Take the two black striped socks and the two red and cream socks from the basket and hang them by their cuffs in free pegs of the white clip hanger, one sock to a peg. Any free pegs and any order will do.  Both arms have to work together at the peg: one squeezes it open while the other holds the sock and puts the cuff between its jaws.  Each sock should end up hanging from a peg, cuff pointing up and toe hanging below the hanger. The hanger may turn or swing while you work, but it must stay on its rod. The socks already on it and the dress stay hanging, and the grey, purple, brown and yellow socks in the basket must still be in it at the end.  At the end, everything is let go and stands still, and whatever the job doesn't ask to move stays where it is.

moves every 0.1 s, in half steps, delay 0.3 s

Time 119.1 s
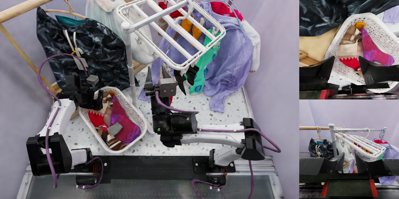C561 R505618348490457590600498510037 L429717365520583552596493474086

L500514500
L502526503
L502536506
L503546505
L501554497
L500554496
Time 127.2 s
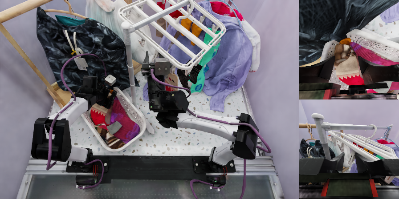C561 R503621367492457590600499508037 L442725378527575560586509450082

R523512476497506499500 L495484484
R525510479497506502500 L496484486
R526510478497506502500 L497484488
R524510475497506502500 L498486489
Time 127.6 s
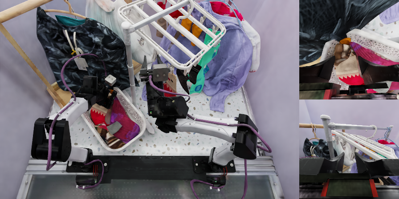C561 R502622363491456589600498509037 L442725378526576560586510450082

R522512471496504500500 L499486491
R524510478496504500500 L499488498
R524512485496506500500 L500488504
R522510490496506500500 L501488509
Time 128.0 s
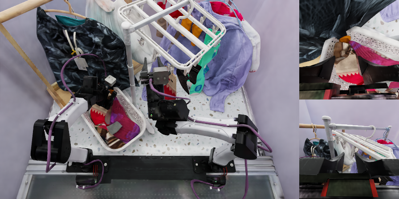C561 R502622360491455589600498509037 L441724375524578557586510450082

R519512492496506500500 L502490511505500497500
R517514494494504499500 L504492509
R515514493494504499500 L503494508
R513512494494502499500 L503496508
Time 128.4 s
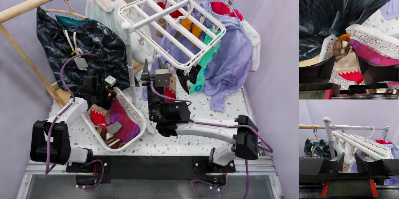C561 R503622360492455589600498508037 L441724375523579557586510451082

R511506495 L502496506
R508502497 L502496506
L503496505
L505496504
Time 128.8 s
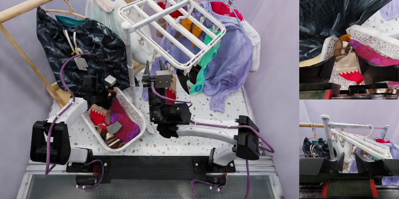C561 R505623359493457590600498507037 L441723375523578558586511451082

R496502500 L504498502
R496502500
R496502500
R496502500
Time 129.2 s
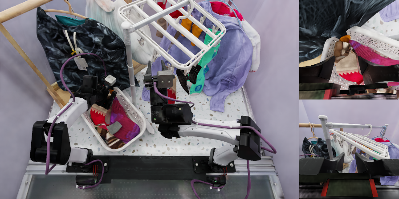C561 R505623359494457590600499506037 L441723376524577558586510451082

R496502500
R496502500
R496502500
R496502500
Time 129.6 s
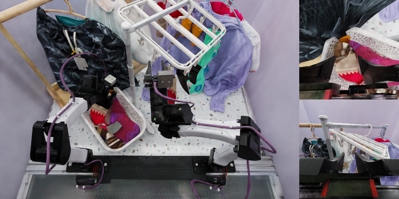C561 R505623359494457590600499506037 L442723376525577559586510450082

R496508512492504510496 L498504501
R496514524483510521500 L497506502
R496518534473514532500 L495508503
R497514540468518540500 L494510502
R504506540476514532500 L494516502
R512502540484510523500 L493522500
R511502538492506513500 L492528498
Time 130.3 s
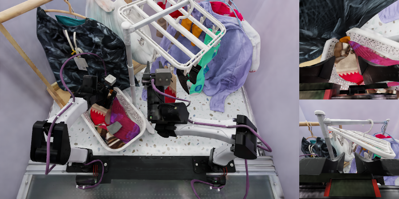C561 R503626361500465594600507503034 L442723377525577559586510450082

R507498536494504509500 L491534494
R506490527498502508500 L492536491494500502500
R506486524500502507500 L491544487492500503500
R506482524501502509500 L491548482491500504500
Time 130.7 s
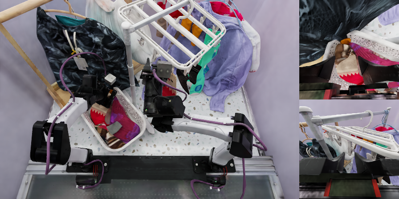C561 R504628366506472596599514498034 L442722378526575561586511451082

R506480520503502508500 L491548482491500504500
R506476520503500508500 L491546482491500504500
R504476521503500508500 L491546482491500504500
R502476518504500507500 L491544482491500504500
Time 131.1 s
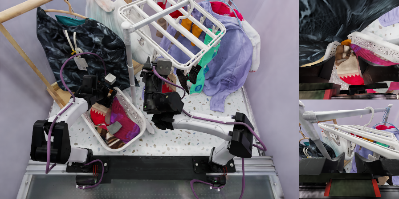C561 R505629369507473596599514496034 L442723379526574562586511451082

R503474515504498507500 L491542482488500503500
R499474510504498507500 L491540482489500505500
R498474508504498507500 L491538482491500504500
R500472507506498506500 L491536482491500504500
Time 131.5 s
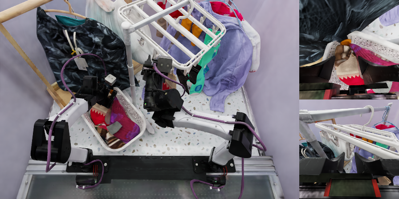C561 R505630370508474596599514496034 L442724379526574562586511451082

R503472508507498507500 L491536482491500504500
R502476506506498506500 L490534480489498502500
R499488506 L491530479488498503500
R497494502 L491528479489498505500
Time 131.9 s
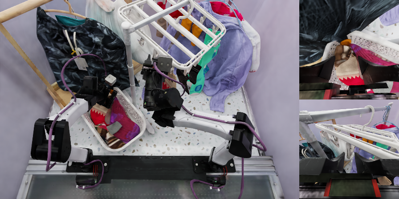C561 R506628371508473596599516496034 L442725379526574562586511451082

L492526481489498505500
R498504501 L492524481489498505500
R498504501 L492524481489500505500
R498504501 L492524481489500505500
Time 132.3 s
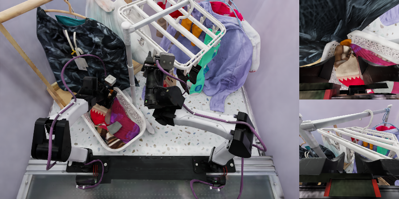C561 R505626371508472596598518497034 L442725379527573562586511451081

R498504501 L492524481489500505500
R498504501 L492524481489498505500
L492524481489498505500
L492524481489498505500
L492524481489500505500
L492524481489500505500
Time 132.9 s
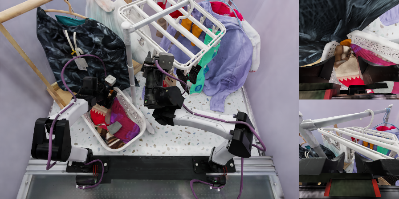C561 R505626371507472596598517497034 L442725379527573562586510450081

L492524481489500505500
R502500499500502500491 L491514479488498503500
R502500499500502500491 L490504480487496501500
R502500499500500500482 L489494479486494500500
R503498498500500500483 L487484480484492498500
R503498498499500503484 L489486479483492496500
R503498498499500503491 L489488479486492497500
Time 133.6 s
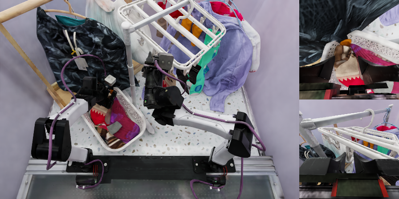C561 R505627371507472596599517497025 L442725379527574562586509451081

R512498492500504496491 L494488483490492495500
R520498487501508490491 L495488484492492495500
R527498483502510484490 L497492485492494495500
R534500478504512483490 L499498487495496496500
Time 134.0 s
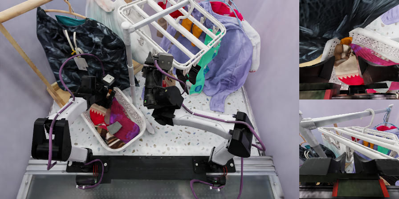C561 R505627371507472596599516497025 L440725378526576559588506453081

R535504477502512482490 L500502488496498498500
R537508476501514480490 L500506488
R539506472500514481490 L500512488
R541504471500514481490 L500516488
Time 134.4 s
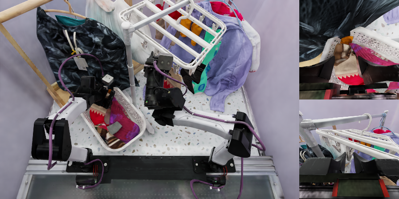C561 R508626370509469595599509493025 L440725377526576559589505454081

R542506473500514481490 L500514488
R543506475499512479490 L500512488494498499500
R536506479500510486490 L499512487493498500500
R535506480499508487490 L499512487493498500500
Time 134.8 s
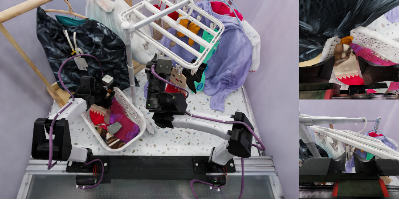C561 R511626368512467594599500488025 L440726377527576560589505454081

R532504479500508488490 L499512487493498500500
R530506480499508487490 L499512487493498500500
R529504482499508487490 L499512487494498502500
R529506482499508487490 L498512489494498502500
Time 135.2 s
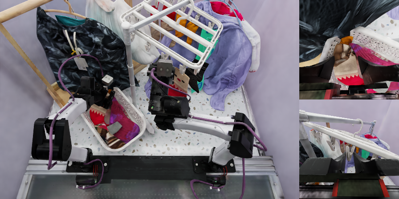C561 R515626366513466593598493483025 L440726377527576560589505454081

R530506483500508486490 L497512488494498502500
R525508484500506488490 L498512489494498502500
R518506488500502493490 L499512487494498502500
R512504490 L499512487494498502500
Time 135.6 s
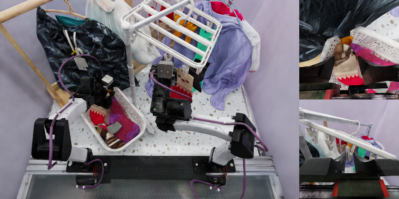C561 R517625364515464592597488479025 L440726377527576560589504454081

R509504492 L500510488494498502500
R506504491 L497510488494498502500
R506506491 L499510487494498502500
R505504492 L499510487494500502500
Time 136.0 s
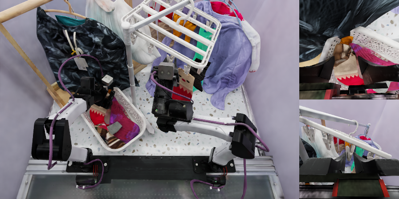C561 R519625364516464592596486478025 L440726377527575560589504454081

R501504494 L499510487494500502500
R496502498 L497510488494500502500
R496504500 L497510488494498502500
R496504500 L499510487494498502500
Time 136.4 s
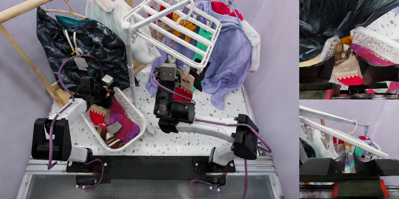C561 R520626363515464592596485478025 L440726377527575560589504455081

R497502502 L499510487494498502500
R497502502 L497510488494500502500
L497510488494500502500
R496502500 L497510488494500502500
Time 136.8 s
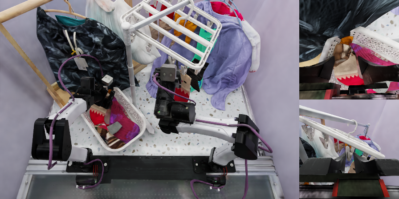C561 R520626363515464592596485478025 L440726377527575560589504455081

L499510487494498502500
L499510487494498502500
L497510488494498502500
L497510488494500502500
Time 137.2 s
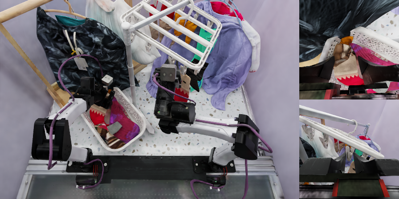C561 R520626363515464592596485478025 L440726377527575560589504455081

L499510487494500502500
R494500502 L498504489494500502500
R491500504 L498496489494498502500
R489500505 L499488491492498503500
R487500506 L499482491492498503500
R487498506 L497482488494500502500
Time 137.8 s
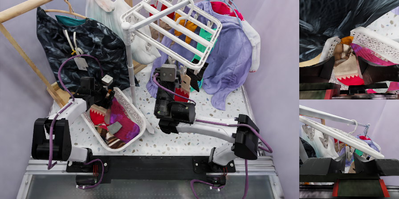C561 R520626363515464592596485478025 L440726377527575560589504455081

R488496508 L495484484494500502500
R488492508 L492484484
R490490507 L490484480
R494488506 L491490482
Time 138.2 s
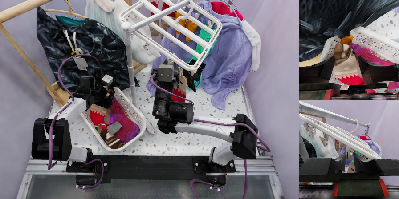C561 R518627363514464592596483479025 L440726377527576559589503455081

R498488504 L494496483
R499488503 L496498486
R500488504 L497504488
R500488504 L497508488
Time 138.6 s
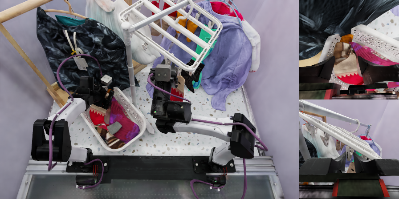C561 R517628364514464592596483479025 L439726376526577558590503456081

R500490504 L497510488
R502492503 L497508488
R504494502 L497506488
R506496501 L497506488
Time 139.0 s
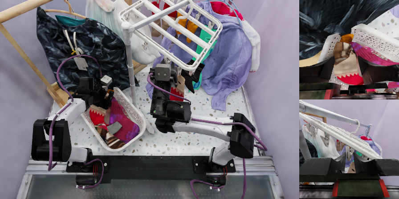C561 R516627364514464592596483479025 L439726376527576559590503456081

R506498501 L497506488
L497506488
L497506488
L497506488
